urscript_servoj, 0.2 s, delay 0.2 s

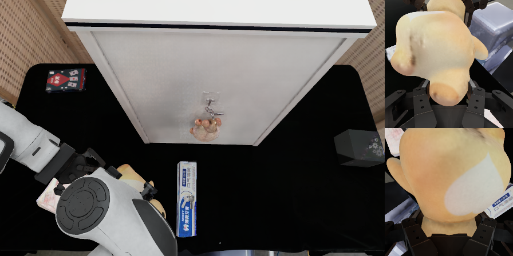R joints 33 4 13 -132 -1 136 -53, 358 127 176, 1 0 -100, 82 -57 0, 71. L joints 93 48 -80 -130 10 110 71, 413 247 160, -33 -63 -70, -88 47 0, 50. Camera 351 -9 800, 37 2 -93, 8 -100 1
servoj([0.5757, 0.0655, 0.2348, -2.3003, -0.0223, 2.3682, -0.9225]) # right
rq_move(41) # right
servoj([1.6247, 0.8304, -1.3957, -2.2748, 0.1821, 1.9196, 1.2462]) # left
rq_move(104) # left

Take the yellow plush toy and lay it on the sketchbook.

servoj([0.5765, 0.0703, 0.2382, -2.2927, -0.0332, 2.3593, -0.9113]) # right
rq_move(0) # right
servoj([1.6251, 0.8331, -1.3956, -2.2680, 0.1846, 1.9122, 1.2463]) # left
rq_move(224) # left
